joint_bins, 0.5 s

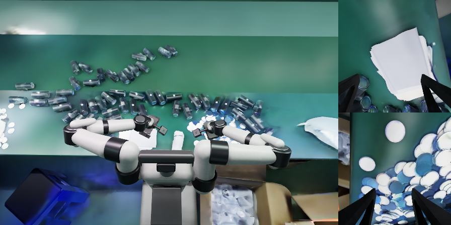R joints -60 85 -88 -135 -19 28 -57, 268 -251 111, -1 -6 -100, 96 28 -3, 51. L joints -63 62 -89 -138 -20 44 -62, 288 109 128, 1 0 -100, -90 44 -1, 89. Camera -162 -14 1233, 46 1 -89, 1 -100 0

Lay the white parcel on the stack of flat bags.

129 145 119 146 89 71 140 146 115 85 109 148 108 88 120 253
